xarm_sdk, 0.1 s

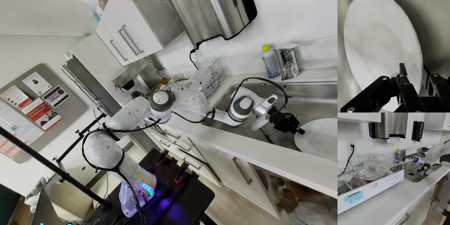R 657 -418 -116, -2 -71 -71, 1 71 -71, 26. Camera 82 -744 615, 31 85 -43, 66 -51 -55
arm.set_servo_cartesian([657.3, -418.2, -115.7, -135.0, -0.2, 178.9])
arm.set_gripper_position(248)

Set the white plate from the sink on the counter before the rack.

arm.set_servo_cartesian([658.4, -415.5, -120.4, -135.5, -0.3, 179.2])
arm.set_gripper_position(252)
